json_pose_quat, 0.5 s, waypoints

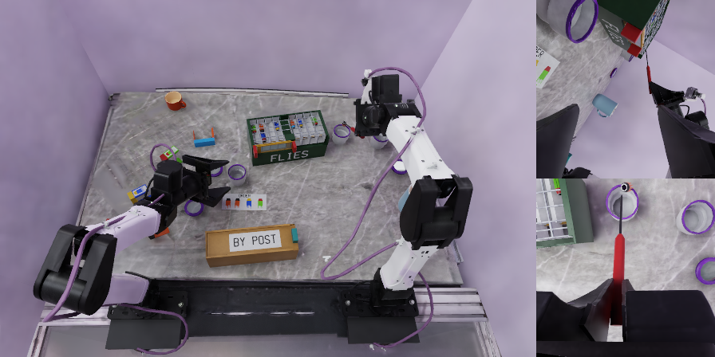R 456 -279 190, 63 5 -77, 6 -100 -1, 12. L 326 116 146, 71 -55 -44, 52 -1 85, 82. Camera -164 16 965, 51 -3 -86, -1 -100 2
{"right": {"position": [0.456, -0.279, 0.190], "rotation": [0.015, -0.941, -0.026, -0.337], "gripper": 0.012}, "left": {"position": [0.326, 0.116, 0.146], "rotation": [0.507, 0.694, 0.489, 0.153], "gripper": 0.082}}

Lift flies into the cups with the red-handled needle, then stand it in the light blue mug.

{"right": {"position": [0.462, -0.282, 0.186], "rotation": [0.011, -0.943, -0.027, -0.331], "gripper": 0.000}, "left": {"rotation": [0.507, 0.693, 0.489, 0.153]}}
